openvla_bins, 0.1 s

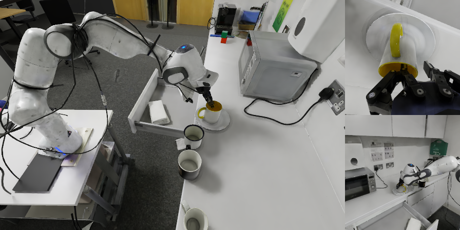R 208 -61 803, 48 59 65, -11 -70 71, 44. Camera 629, 0 -68 -74

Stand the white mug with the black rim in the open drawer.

125 120 116 128 127 127 123
